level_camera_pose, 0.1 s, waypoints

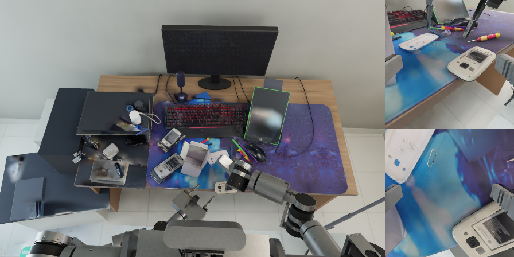R 145 1344 514, -14 94 30, 77 30 -57, 78. L 41 1325 397, 65 25 72, 74 0 -68, 78. Camera 1402, -1 87 49, 100 1 0
R536836378486594530577530443078 L510831349565525572574500432078

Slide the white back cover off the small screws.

R535837383487591540587530462078 L510831350566524571574500432078
